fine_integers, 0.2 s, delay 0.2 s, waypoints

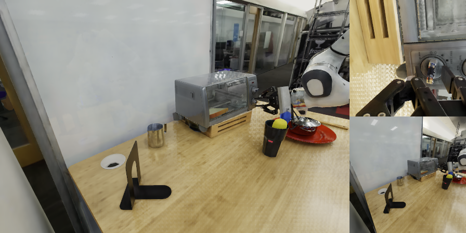R 679 -289 117, 94 -4 -34, 33 -14 93, 34. Camera 306 563 419, 71 -57 -41, -63 -77 -3
67913,-28938,11712,15947,13428,10721,3420

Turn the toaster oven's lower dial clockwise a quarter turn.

68010,-29061,11660,16013,13296,10604,3101
